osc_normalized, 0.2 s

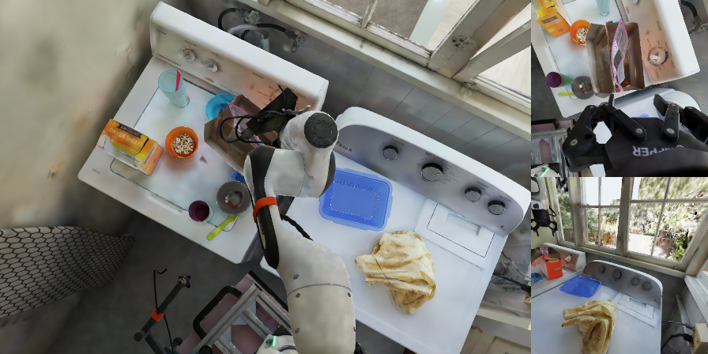R 472 -432 353, 30 -4 -95, -8 -100 2, 78. Camera 279 -180 1375, 14 -14 -98, -71 -71 0

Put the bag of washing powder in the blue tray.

[0.033, 0.001, 0.001, 0.013, -0.002, -0.017, -0.77]
